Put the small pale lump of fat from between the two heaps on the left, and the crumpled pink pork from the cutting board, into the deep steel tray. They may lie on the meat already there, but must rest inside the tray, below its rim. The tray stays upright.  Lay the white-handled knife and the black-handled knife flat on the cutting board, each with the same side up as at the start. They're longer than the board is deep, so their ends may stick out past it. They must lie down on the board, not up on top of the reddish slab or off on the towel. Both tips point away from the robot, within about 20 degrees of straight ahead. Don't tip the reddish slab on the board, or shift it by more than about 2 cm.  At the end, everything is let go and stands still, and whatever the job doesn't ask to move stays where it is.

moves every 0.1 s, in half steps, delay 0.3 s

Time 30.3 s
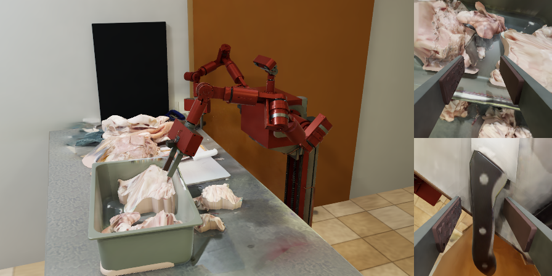C520 R486692830502600493414506551042e525595884 L465645566456588484459496591042e563590591

R500500500500500500466
R515486465497500497490e488478481
R558460389494498487490e459432436
R606450343496496477490e436408396
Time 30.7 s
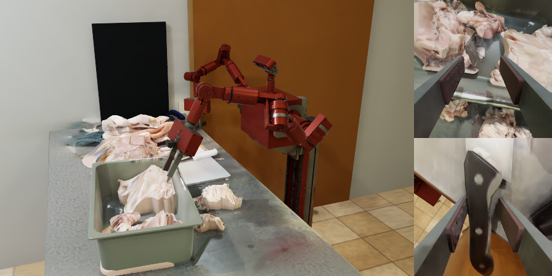C520 R486692830502600493414506551035e524593883 L465645566456588484459496591042e563590591

R605468377500496477490e445430407
R552490451502496488490e472470454
R511500493
hold
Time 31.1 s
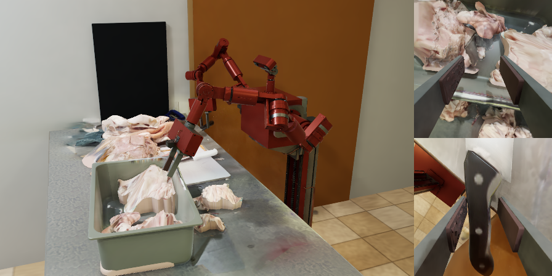C520 R500685807513599489415517550035e518583872 L465645566456588484459496591042e563590591

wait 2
R488496491501502503490e495494490
R459486472504510506490e479482465
R426476441506516513490e458470429
R407470400506518517490e439466393
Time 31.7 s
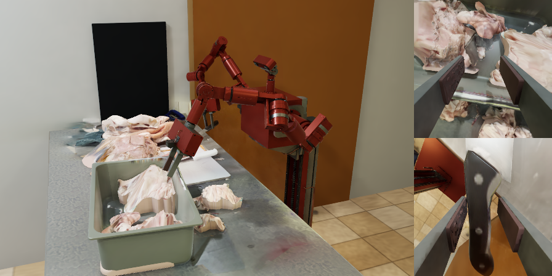C520 R504684803516598491415519550035e514579865 L465645566456588484459496591042e563590591

R408470351503518516490e423474361
R430476302496518511490e417490337
R470488263489516502490e420512322
R520502243483514494490e430536319
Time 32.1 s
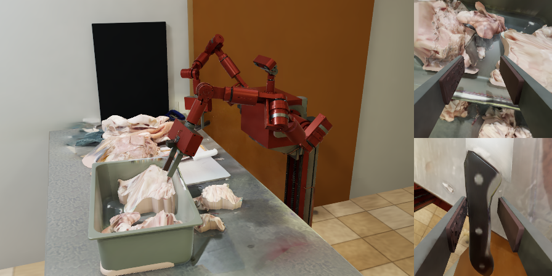C520 R487679787505600493421508561035e505574849 L465645566456588484459496591042e563590591

R566510243478514484490e444556326
R601510266479512475490e463566344
R611506306483512470490e480566369
R601502358486510474490e491556403
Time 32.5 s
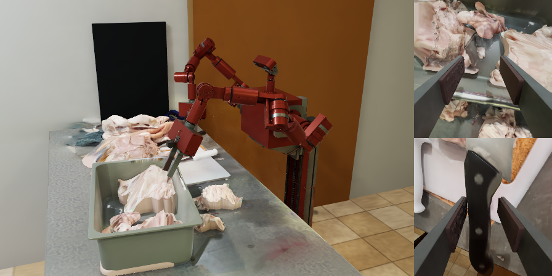C520 R483676737503598482430514570035e490577814 L465645566456588484459496591042e563590591

R564500419492506482490e497534444
R526500469498500493490e500514477
R504500495
hold
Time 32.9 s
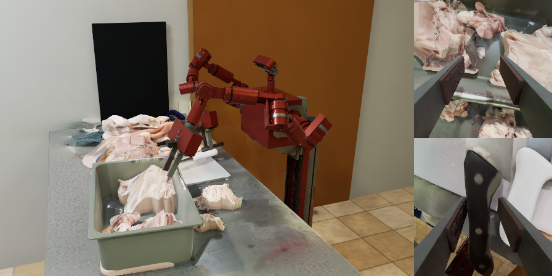C520 R504677700519594470441535573035e485589789 L465645566456588484459496591042e563590591

hold
hold
hold
R497510497505504504490e505504487
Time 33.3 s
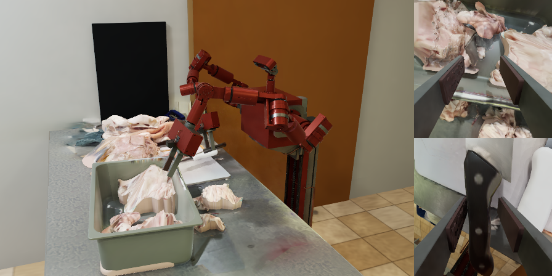C520 R505677698520593470441536573035e485591785 L465645566456588484459496591042e563590591

R491532490517510511490e515516452
R484552486527516519490e530530417
R485556484532522522490e541538404
R490546486528522523490e548538411
R497530490517516517490e534526442
R499512497508506507490e515512476
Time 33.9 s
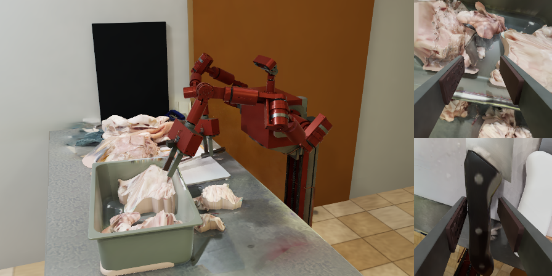C520 R501685695506599485448516584035e490595774 L465645566456588484459496591042e563590591

hold
hold
hold
hold
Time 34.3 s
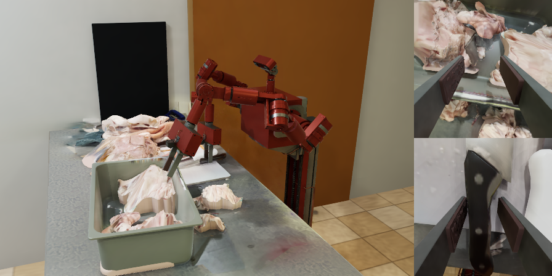C520 R501689694497600493453505588035e495599765 L465645566456588484459496591042e563590591

R500500500500500500514
R500500500500500500512
R500500500500500500509
hold
hold
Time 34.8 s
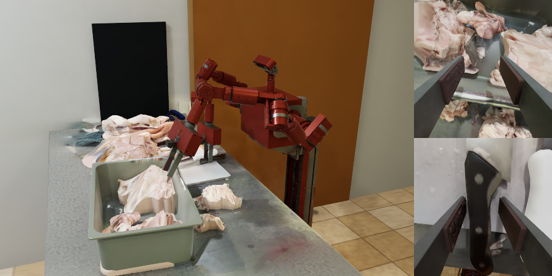C520 R501689694497600493453505588043e495599765 L465645566456588484459496591042e563590591

hold
R502474505e504488506
R508428518502500501500e510462519
R511418521e514458520
R507456511e507478511
R501490503
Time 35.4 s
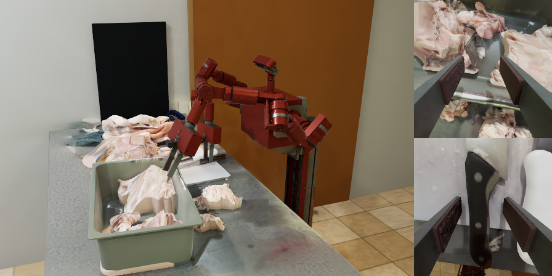C520 R501683696497600494453504588048e495597766 L465645566456588484459496591042e563590591

hold
hold
hold
R502464518e502480518
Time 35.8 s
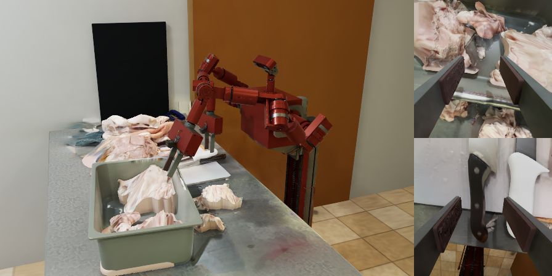C520 R502677697497600493453504588048e497592769 L465645566456588484459496591042e563590591

R509396552e502444554
R513380558e502438565
R506438530e501468537
R502486507
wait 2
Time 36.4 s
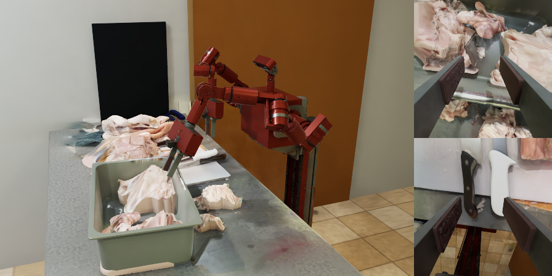C520 R504660705497600493453505588048e497585776 L465645566456588484459496591042e563590591

hold
hold
hold
hold
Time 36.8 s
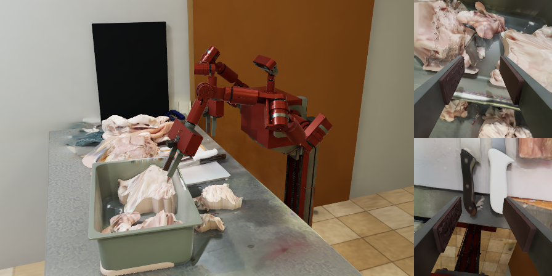C520 R504659706497600493453505588048e497584777 L465645566456588484459496591042e563590591

hold
hold
hold
hold
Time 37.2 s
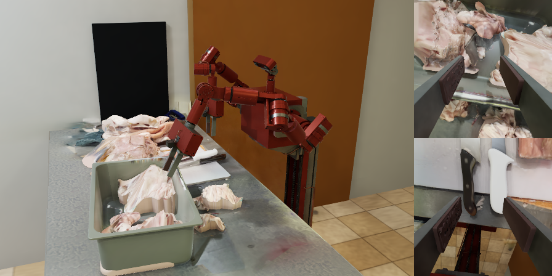C520 R504659706497600493453505588048e497584777 L465645566456588484459496591042e563590591

hold
hold
hold
hold
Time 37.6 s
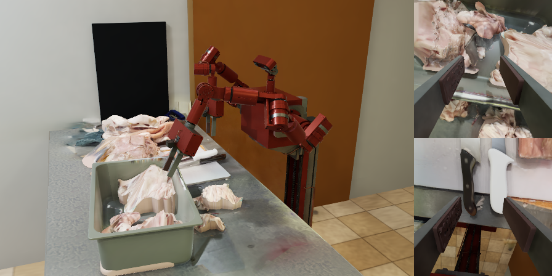C520 R504659706497600493453505588048e497584777 L465645566456588484459496591042e563590591

done
